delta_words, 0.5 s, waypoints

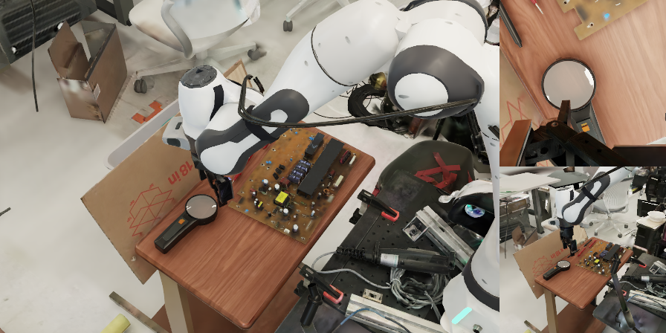R -82 1033 754, 4 100 -3, 50 -5 -87, 88. Camera 1165, 0 78 63, 100 0 0

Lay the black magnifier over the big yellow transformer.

R left 81 down 60 near 18 tipaway 1 ccw 20 tipleft 3
